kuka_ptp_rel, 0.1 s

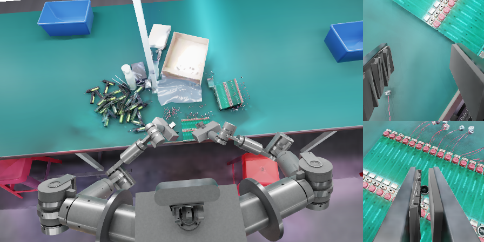R joints 137 -66 -144 -93 16 74 41, 530 -119 68, 68 33 -65, 44 -90 0, 6. L joints 51 95 -48 -75 -16 83 -6, 507 36 71, 30 -43 -85, -81 -58 1, 42. Camera -105 10 1381, 46 -2 -89, -8 -100 -2

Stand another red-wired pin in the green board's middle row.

R: GRIP(4.0)
L: PTP_REL {A1 -2.67, A2 1.21, A3 0.17, A4 5.22, A5 -1.50, A6 3.17, A7 -0.38}
L: GRIP(42.0)
